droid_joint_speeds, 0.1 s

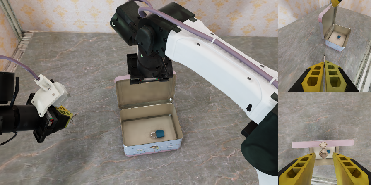R joints 47 116 120 -75 14 35, 337 -1 209, 39 7 -92, 18 -98 0, 39. L joints -1 49 38 -37 34 32, 232 195 170, 51 -60 -62, -76 -65 0, 0. Camera -98 -19 697, 62 6 -78, 7 -100 -2

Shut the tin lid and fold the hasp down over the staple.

[-0.01, -0.05, -0.19, 0.11, -0.03, -0.10, 0.57, 0.00, 0.00, 0.00, 0.00, 0.00, 0.00, 1.00]
